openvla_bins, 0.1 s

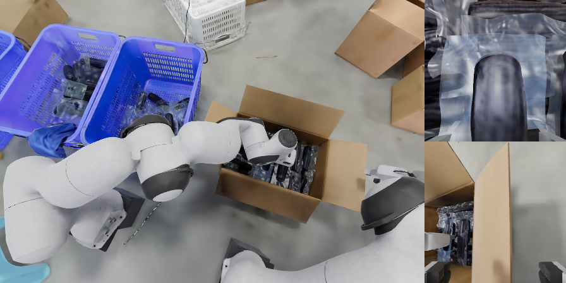R 618 137 744, -51 -3 86, 76 45 47, 78. L 260 83 925, 1 34 94, 95 29 -12, 43. Camera 1036, 0 -33 -94

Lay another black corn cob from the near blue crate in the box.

128 128 128 128 128 128 255 128 129 130 128 128 128 117
